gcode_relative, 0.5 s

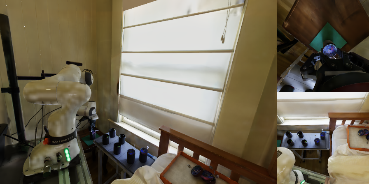R 269 551 -176, 0 -1 -100, 56 83 -1, 60. Camera -13 -613 556, 59 78 -22, 81 -58 7

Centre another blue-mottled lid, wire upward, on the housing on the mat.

G91 G1 X0.5 Y-0.3 Z0.3 A0.0 B0.0 C0.0 S19.9
